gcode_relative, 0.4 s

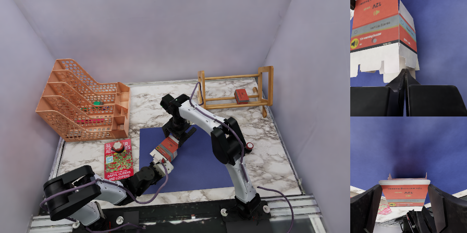R 324 -31 75, -1 1 -100, -72 -70 0, 78. L 215 42 24, 69 -58 -44, -72 -60 -35, 0. Camera -127 -18 934, 56 -2 -83, -7 -100 -2

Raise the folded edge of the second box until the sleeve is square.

T1 G91 G1 X-3.5 Y-2.6 Z-1.1 A-0.3 B0.2 C0.0 S73.4
T2 G91 G1 X0.0 Y0.0 Z0.0 A0.0 B0.0 C0.3 S0.0
